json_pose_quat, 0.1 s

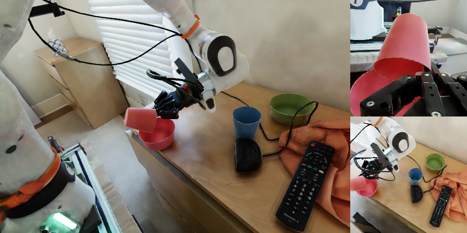R 307 91 83, -93 32 -19, 31 95 11, 5. Camera 136 -391 441, 38 70 -61, 79 -58 -18
{"arm": {"position": [0.307, 0.091, 0.083], "rotation": [0.619, -0.085, -0.768, -0.142], "gripper": 0.005}}

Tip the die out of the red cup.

{"arm": {"position": [0.313, 0.082, 0.076], "rotation": [0.623, -0.100, -0.767, -0.116], "gripper": 0.000}}
